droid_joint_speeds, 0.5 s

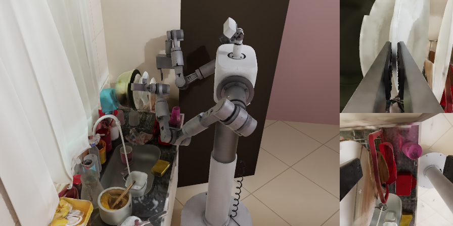R joints 151 -104 -55 -109 -70 140 19, 401 -430 342, -1 0 -100, -100 2 1, 94. L joints -126 -112 155 -77 -12 49 -1, 557 -244 370, 40 -79 -46, -92 -35 -20, 4. Camera 116 1552 1426, 12 -82 -56, -99 -14 0

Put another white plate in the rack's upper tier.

[0.00, 0.00, 0.00, 0.00, 0.00, 0.00, 0.00, 0.00, 0.02, -0.01, -0.01, 0.03, 0.01, -0.02, 0.02, 1.00]
